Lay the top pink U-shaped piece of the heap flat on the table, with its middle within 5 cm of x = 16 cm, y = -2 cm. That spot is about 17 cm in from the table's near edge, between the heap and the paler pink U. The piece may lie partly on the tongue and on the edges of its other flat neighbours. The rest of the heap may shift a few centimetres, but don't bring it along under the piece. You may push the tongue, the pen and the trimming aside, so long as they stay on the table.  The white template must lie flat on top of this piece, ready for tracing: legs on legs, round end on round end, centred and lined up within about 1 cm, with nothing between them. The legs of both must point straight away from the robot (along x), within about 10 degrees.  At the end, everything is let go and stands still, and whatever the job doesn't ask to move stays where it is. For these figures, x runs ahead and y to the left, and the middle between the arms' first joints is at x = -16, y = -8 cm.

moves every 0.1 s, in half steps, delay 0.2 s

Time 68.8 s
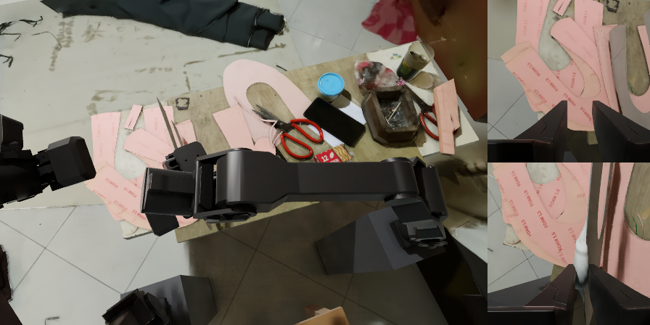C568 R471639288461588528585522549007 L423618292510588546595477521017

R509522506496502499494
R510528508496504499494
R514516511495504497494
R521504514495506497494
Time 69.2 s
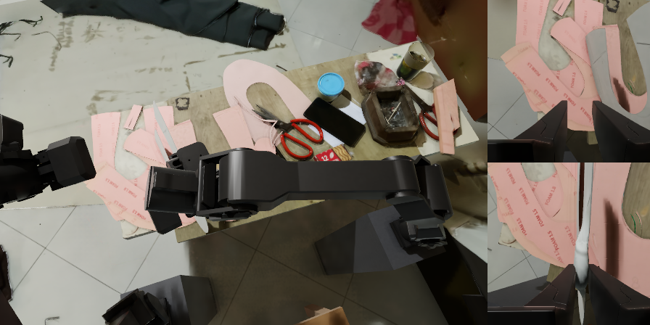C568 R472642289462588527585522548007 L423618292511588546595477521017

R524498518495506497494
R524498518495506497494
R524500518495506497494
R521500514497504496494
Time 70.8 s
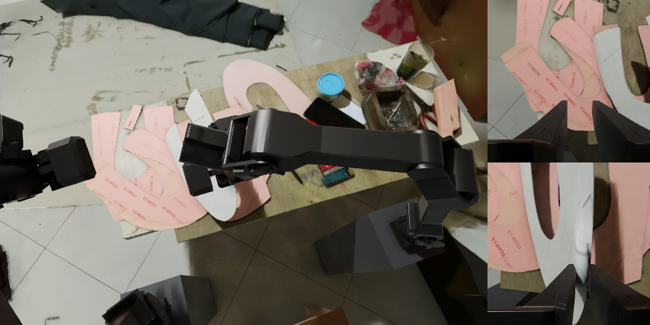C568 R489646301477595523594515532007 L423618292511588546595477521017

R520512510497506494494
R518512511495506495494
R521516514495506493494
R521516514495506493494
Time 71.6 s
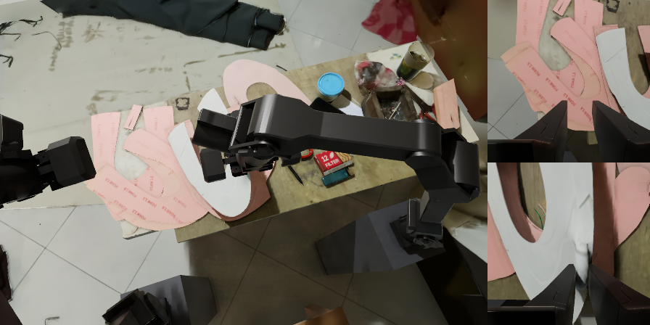C568 R498651307488597519597508523007 L423618292511588546595477521017

R516522509495506493494
R516526509495506493494
R518526509495506493494
R513518506495506495494
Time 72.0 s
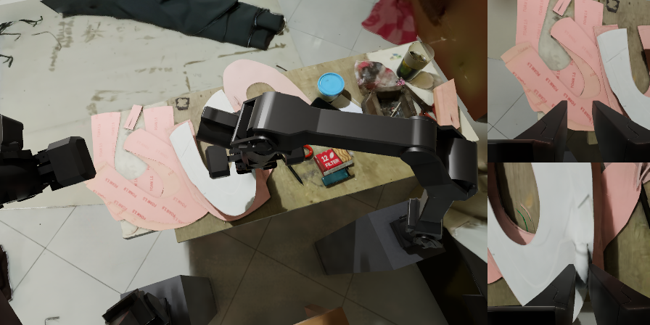C568 R501655309494598516598503519007 L423618292511588546595477521017

R511520502495506497494
R509526502495506497494
R508530500495506495494
R508530500493506495494
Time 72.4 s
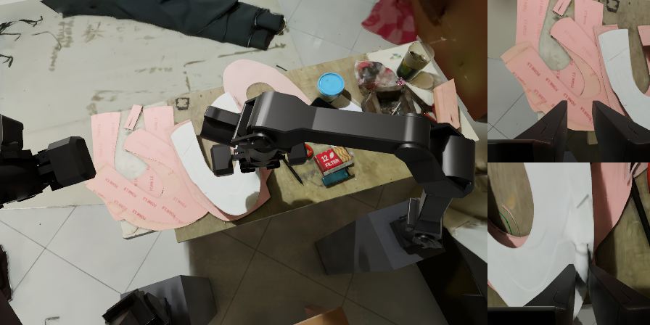C568 R504659310497599514599501515007 L423618292511588546595477521017

R511532502493506495494
R507524503495504497494
R504524499495504497494
R504526497496504499494
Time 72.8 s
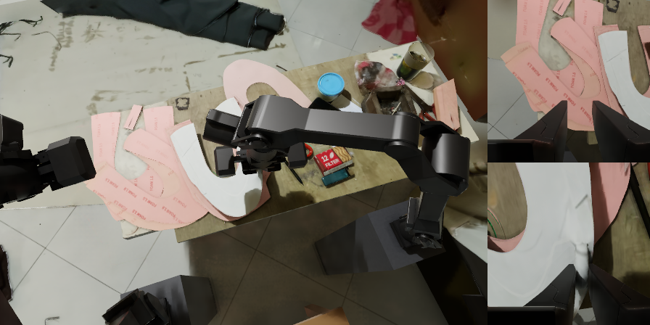C568 R505665310501600510599498511007 L423618292511588546595477521017

R502528498496504499494
R502528498494504499494
R502524498494504499494
R502522498496504499494
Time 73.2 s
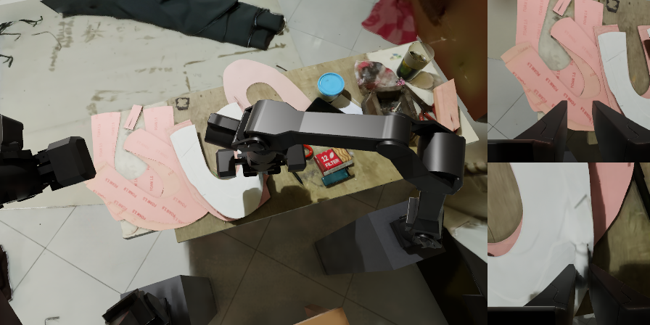C568 R506670309502600507600497508007 L423618292511588546595477521017

R502518498
R499516496498504500494
R499516496496502501494
R497514496496502501494
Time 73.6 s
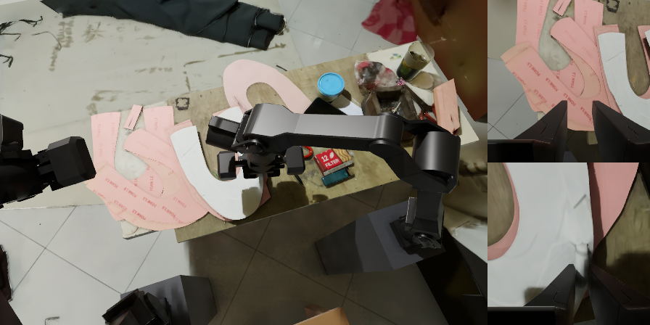C568 R507674309503600504600497506007 L423618292511588546595477521017

R497512496
R497512496498502500494
R499512496
R499510496498502500494
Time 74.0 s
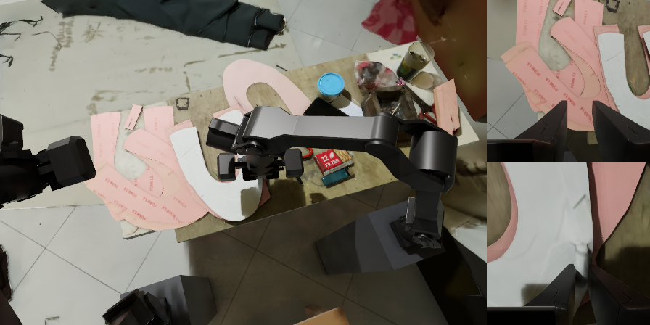C568 R506677308503600502600497505007 L423618292511588546595477521017

R499510496496502499494
R499508496
R498508498
R498508498498502500494
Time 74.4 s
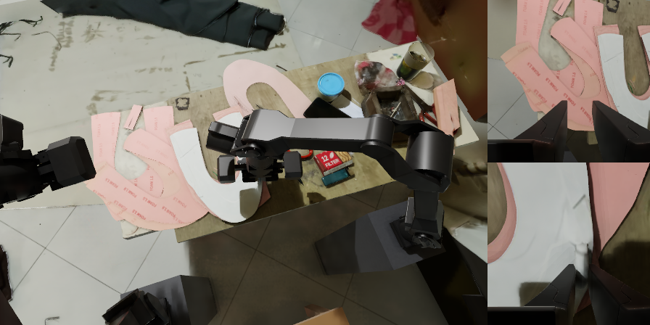C568 R506678308503600501600497504007 L423618292511588546595477521017

R498510498
R499510496498502500494
R497510496498502500494
R499510496
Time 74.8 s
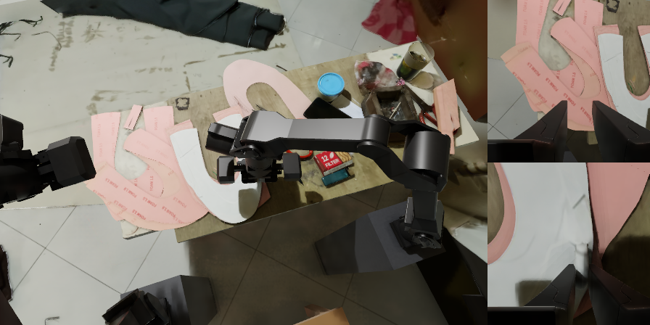C568 R506680307503600500600497502007 L423618292511588546595477521017

R502508498498502500494
R500504498
hold
hold
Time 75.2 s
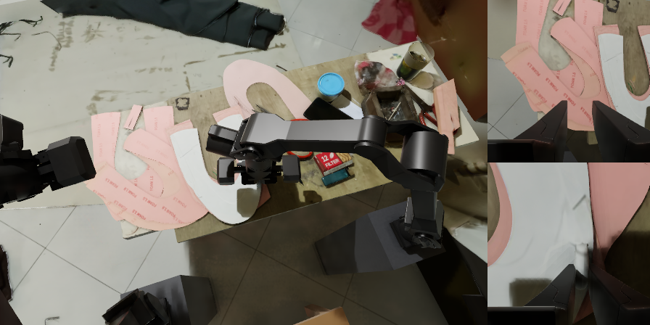C568 R506682307503600499600497501007 L423618292511588546595477521017

hold
R498500502
R497500507
R495500507
R496500509
R496500509
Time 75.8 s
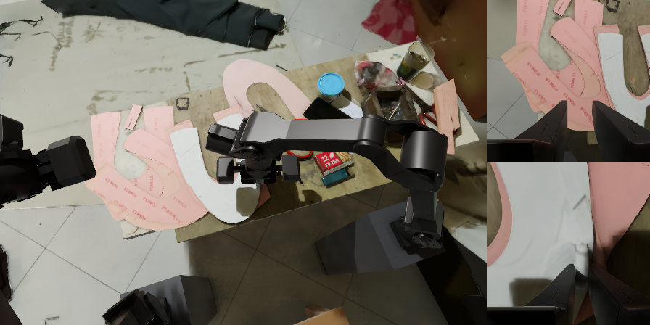C568 R505682308503600499600497501007 L423618292511588546595477521017

R496498509
R498502509
R497500507500502498494
R497500505
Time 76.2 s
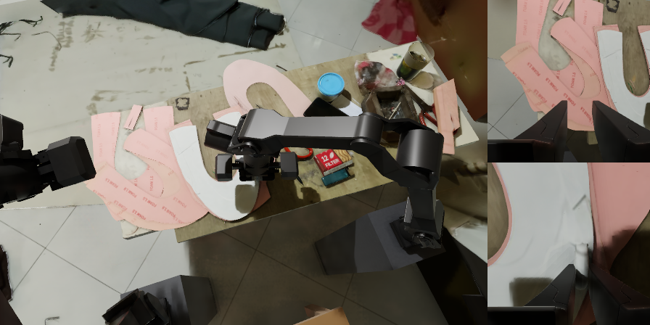C568 R504682309503600499600497501007 L423618292511588546595477521017

hold
hold
hold
hold
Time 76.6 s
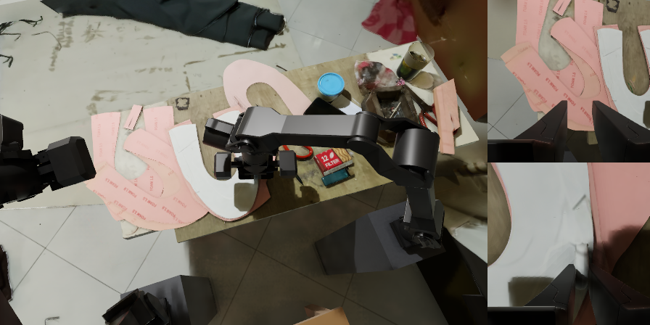C568 R504682310503600498600497500007 L423618292511588546595477521017

hold
R500500500500500500514
R500500500500500500511
R500500500500500500510
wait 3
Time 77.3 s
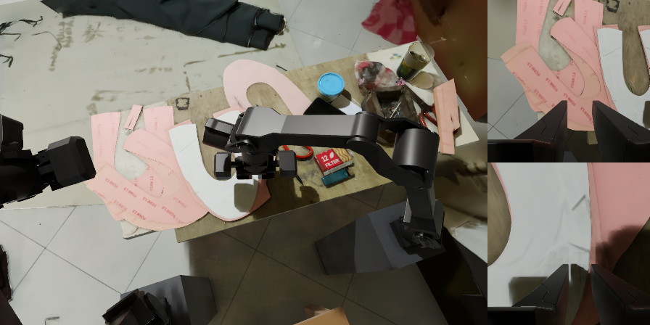C568 R504682310503600498600497500016 L423618292511588546595477521017

hold
R500488500
R502476500
R522444508
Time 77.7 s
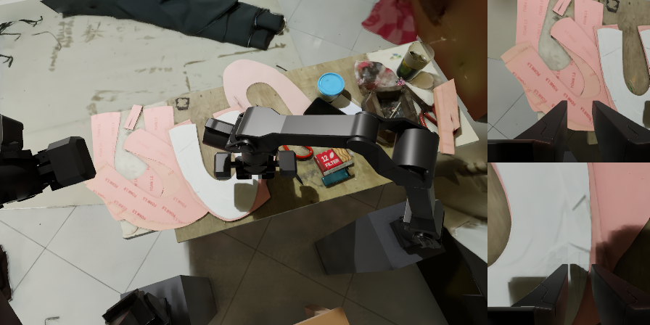C568 R504682310503600498600497500016 L423618292511588546595477521017

R541416514
R552400518
R554400518
R532440510
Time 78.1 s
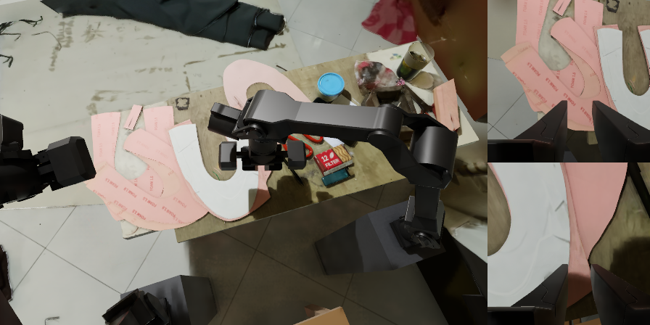C568 R509669312503600498600497499016 L423618292511588546595477521017

R513480504
R500502498
hold
hold
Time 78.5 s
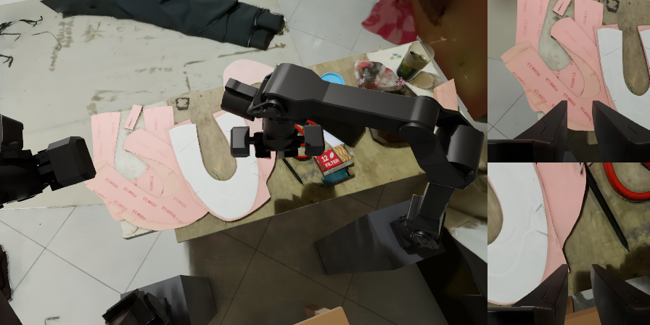C568 R514659314503600498600497500016 L423618292511588546595477521017

hold
hold
hold
hold
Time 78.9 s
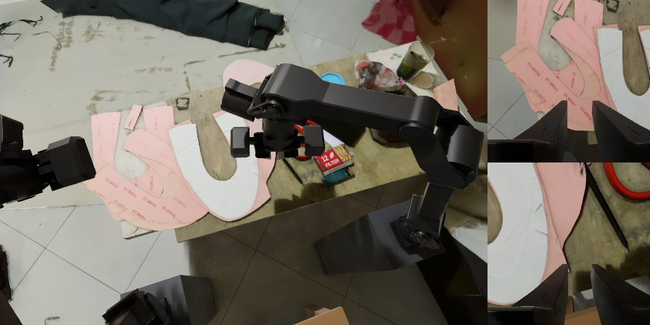C568 R514659314503600498600497500016 L423618292511588546595477521017

hold
hold
hold
hold
